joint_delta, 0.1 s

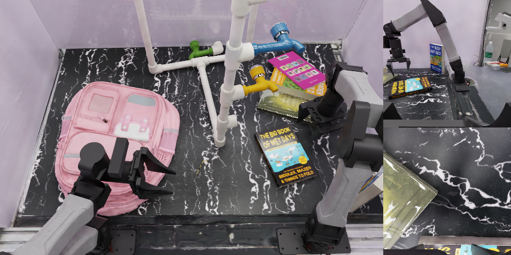R joints -11 114 87 -65 -1 59, 342 -332 52, -3 3 -100, -94 -33 2, 71. L joints -17 44 13 30 79 1, 119 95 172, -11 -99 -1, -99 11 2, 52. Camera -175 17 953, 51 2 -86, 0 -100 -3

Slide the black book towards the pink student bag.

R481482489496500451501 L500500500500500500501
